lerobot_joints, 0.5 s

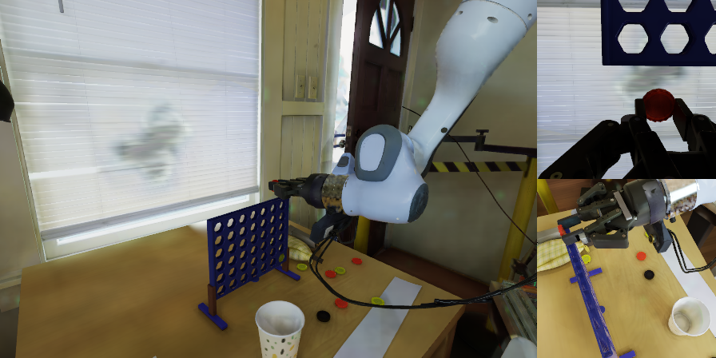R joints -5 10 14 -139 -145 122 160, 650 4 287, 93 -34 -11, 34 94 -2, 31. Camera 363 636 479, 43 -87 -25, -89 -45 1
{"j1.pos": -5.0, "j2.pos": 9.6, "j3.pos": 14.2, "j4.pos": -139.4, "j5.pos": -145.0, "j6.pos": 122.1, "j7.pos": 160.0, "grip.pos": 35}

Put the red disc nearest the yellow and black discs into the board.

{"j1.pos": -4.7, "j2.pos": 11.9, "j3.pos": 14.4, "j4.pos": -138.9, "j5.pos": -146.5, "j6.pos": 120.9, "j7.pos": 161.9, "grip.pos": 0}
